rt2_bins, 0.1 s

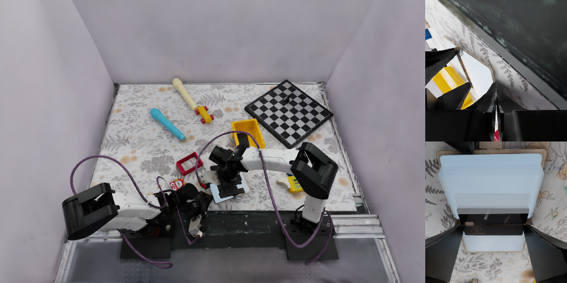R 168 -20 21, -8 22 -97, 95 30 -1, 85. L 111 63 11, 11 -73 -67, -9 66 -74, 0. Camera -195 54 953, 53 0 -85, -1 -100 -1

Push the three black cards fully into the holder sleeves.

0 128 128 128 128 128 128 30 128 128 128 128 128 128 255
